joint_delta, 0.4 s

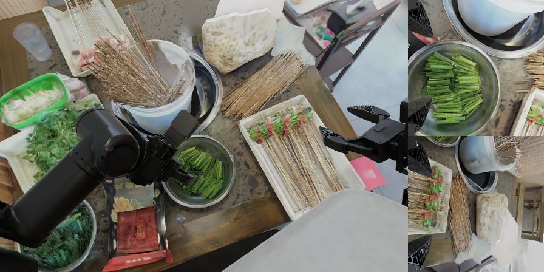R joints 18 -8 -27 -153 19 71 61, 378 -329 235, 78 24 -58, 29 -96 -1, 92. L joints -58 37 -64 -106 90 80 33, 412 75 106, 23 -22 -95, -83 -56 -7, 92. Camera 162 66 875, 37 -11 -92, -28 -96 0

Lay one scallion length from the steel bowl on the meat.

L484508449501448459443437
